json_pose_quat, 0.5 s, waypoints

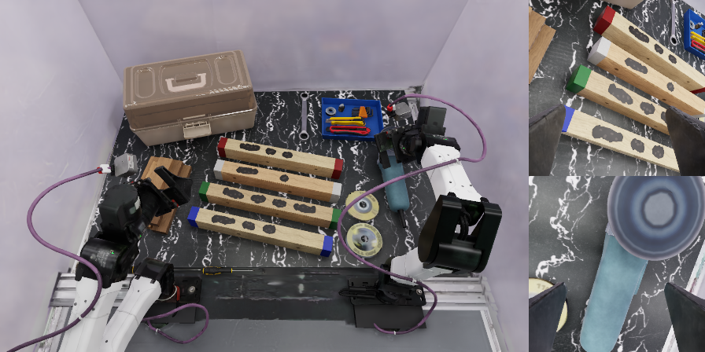R 371 -362 141, 63 7 -77, 30 -94 15, 90. L 198 250 253, 92 -14 -36, 7 -85 52, 91. Camera -179 11 947, 51 2 -86, 1 -100 -2
{"right": {"position": [0.371, -0.362, 0.141], "rotation": [0.021, 0.926, 0.170, 0.336], "gripper": 0.090}, "left": {"position": [0.198, 0.250, 0.253], "rotation": [0.204, 0.806, 0.178, 0.527], "gripper": 0.091}}

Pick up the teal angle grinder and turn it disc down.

{"right": {"position": [0.341, -0.383, 0.131], "rotation": [-0.005, 0.931, 0.003, 0.364], "gripper": 0.091}}
